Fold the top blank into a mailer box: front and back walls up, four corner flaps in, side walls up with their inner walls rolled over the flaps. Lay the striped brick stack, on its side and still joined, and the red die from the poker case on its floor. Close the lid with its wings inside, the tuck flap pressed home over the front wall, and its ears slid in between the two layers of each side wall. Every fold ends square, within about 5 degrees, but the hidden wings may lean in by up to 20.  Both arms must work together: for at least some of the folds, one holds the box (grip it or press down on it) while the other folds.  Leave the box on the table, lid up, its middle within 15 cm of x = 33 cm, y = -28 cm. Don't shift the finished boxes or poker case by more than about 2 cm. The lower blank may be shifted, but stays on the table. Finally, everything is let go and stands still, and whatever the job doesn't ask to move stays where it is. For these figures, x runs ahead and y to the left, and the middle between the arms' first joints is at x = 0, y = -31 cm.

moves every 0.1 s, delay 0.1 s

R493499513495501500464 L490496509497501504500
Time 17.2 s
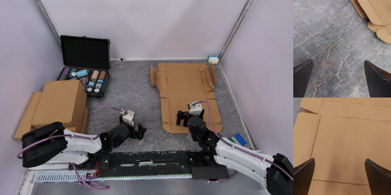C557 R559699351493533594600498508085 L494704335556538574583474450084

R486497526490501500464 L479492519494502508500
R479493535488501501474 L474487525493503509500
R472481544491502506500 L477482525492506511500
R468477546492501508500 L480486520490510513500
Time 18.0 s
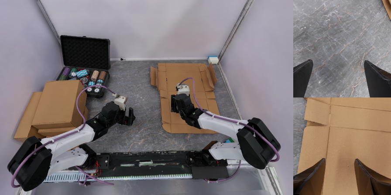C557 R549699367497555584600496507050 L478699350546555569588480457084

R479493537485503503500 L477486519490511512500
R480493535485503502500 L477486519489512513500
R481493533485503502500 L477486519490511512500
R481494533484503502500 L476484520491511512500
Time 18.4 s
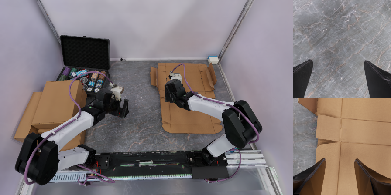C557 R540697381498567574600498505050 L467695359541569560588487455084

R482495533483503501500 L475484519491511511500
R484496531483504501500 L475484519491510511500
R484496530483504500500 L474483521491509511500
R486497527482504500500 L474484519490509511500
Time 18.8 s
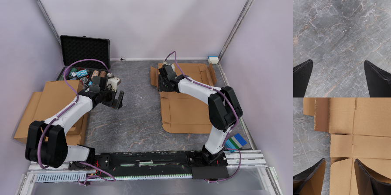C557 R532695393498577564600499504050 L458691367535578552588493452084

R487496525483503500500 L475484518490509510500
R494498515486503500500 L482488510493507507500
R498499508487503499500 L486489506494507506500
R499498505488503499500 L488490504494506505500
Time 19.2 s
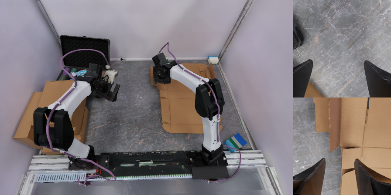C557 R526695403499585553600499502050 L451688374528585543586497449084

R497495510490503500500 L488488509495505505500
R498497510491503500500 L487488511496504504500
R501498505492503499500 L489490507497504504500
R502498504493503499500 L490490506497503503500
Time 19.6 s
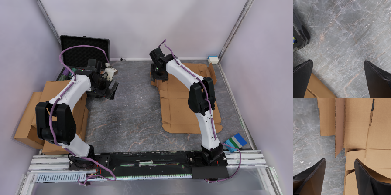C557 R523694407500588547600499502050 L447687376526589538584498446084

R502498503494503499500 L491491506498503503500
R502497504494503500500 L491490507498502503500
R502497505495503500500 L490490507499502503500
R503498503495502500500 L492491506499502503500
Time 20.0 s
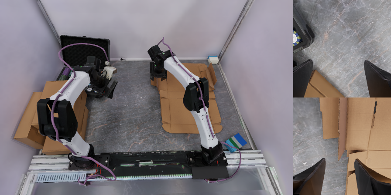C557 R522694409501590543600499501050 L445686378525590535583498445084

R505498500496502500500 L493492504
R506499497496502499500 L495493503
R507497497497502500500 L496493502
R506496500 L497492503
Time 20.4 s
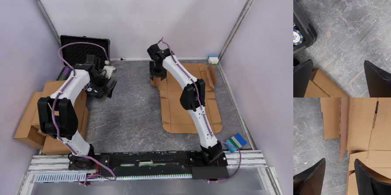C557 R521694410501592540600498501050 L444686378524591533583499444084

R505497500 L497492504
R505497501 L498493504
R504497502 L499497501
R502498502
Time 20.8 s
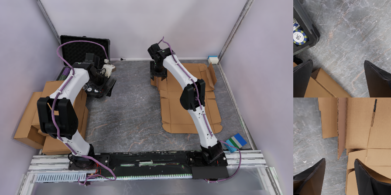C557 R522694409501592539600498500050 L444684379523591534583500444084

hold
hold
R499502499
hold
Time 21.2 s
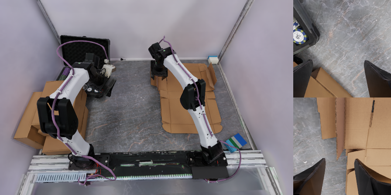C557 R523693410501592539600499499050 L443684379523591534583500444084

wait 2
R500513500
R501525500
R501534501
R500524506505500502500
R499507514510500504500
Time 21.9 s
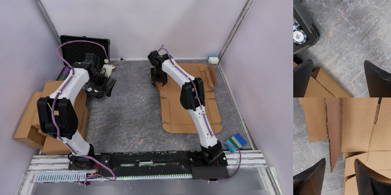C557 R525706406506595531600494499050 L443684379523591534583500444084

R501499516512500505500
R500487517512500505500
R500480516511500504500
R497476515510500504494
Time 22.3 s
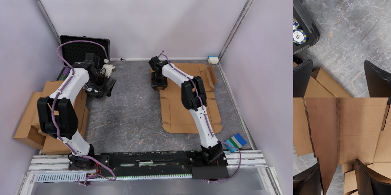C557 R526716406505595532600495498050 L443684379523591534583500444084

R497476511508499503494
R499476509507499502487
R500477507506499502487
R500479506505499502487
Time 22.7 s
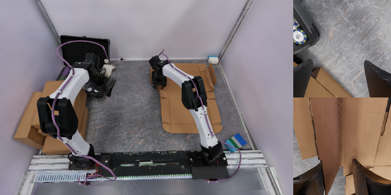C557 R525714408504594535600497498038 L443684379523591534583500444084

R500485504504499501487
R501496502501499500487
R502505500499499499487
R502508498498500498488
